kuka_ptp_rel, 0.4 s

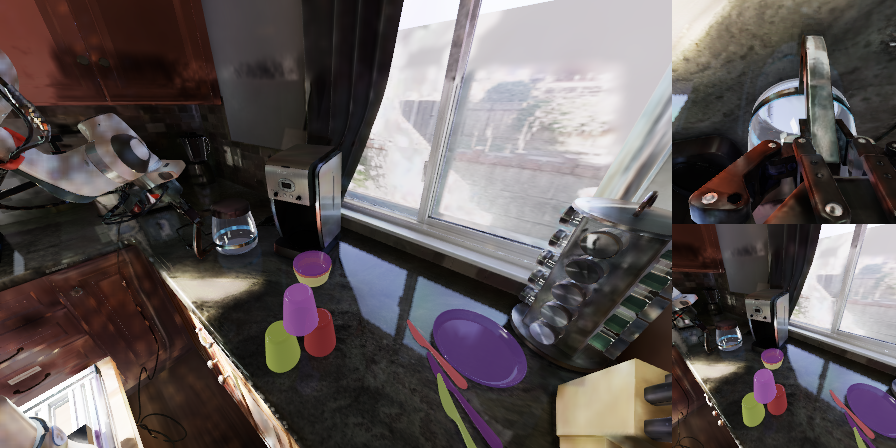R joints -11 -5 56 -136 -25 147 65, 419 366 150, 38 -1 -92, 0 100 -2, 25. Camera 218 -415 504, 67 57 -48, 65 -76 0

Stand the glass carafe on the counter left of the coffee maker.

PTP_REL {A1 -0.32, A2 1.01, A3 0.22, A4 -0.04, A5 -1.90, A6 0.30, A7 1.46}
GRIP(0.4)
